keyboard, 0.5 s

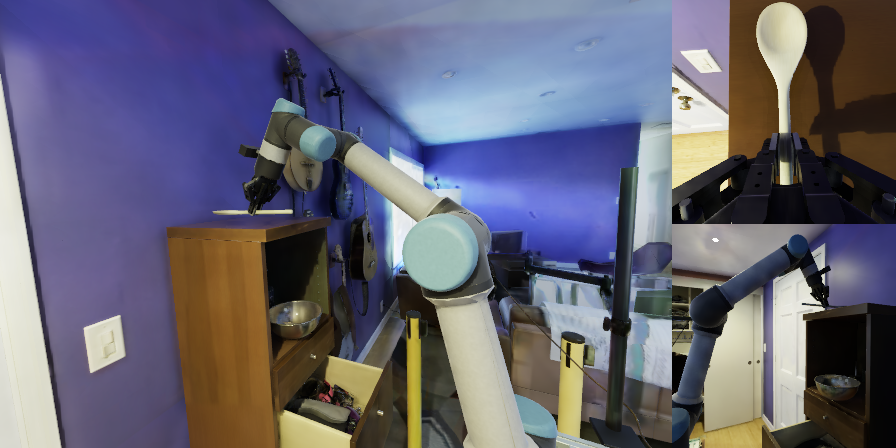R -234 25 778, -45 86 24, 49 0 87, 11. Camera 677, 0 10 99, 100 5 0

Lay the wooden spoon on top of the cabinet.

> a38 f20 w17 q2 x11
